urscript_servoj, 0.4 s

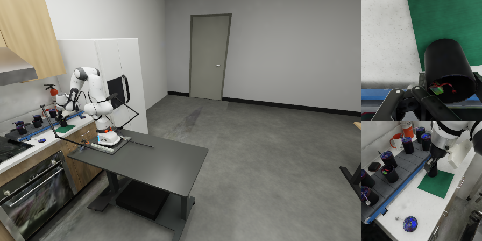R joints 112 -11 -113 -147 -46 168 39, 520 42 241, 35 0 -94, -1 100 0, 62. Camera -1264 1089 1081, 33 -83 -45, -93 -37 0
servoj([1.9482, -0.1903, -1.9799, -2.5592, -0.7994, 2.9347, 0.6798])
rq_move(65)

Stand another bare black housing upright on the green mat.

servoj([1.9273, -0.1738, -1.9700, -2.5793, -0.7914, 2.9524, 0.6782])
rq_move(1)
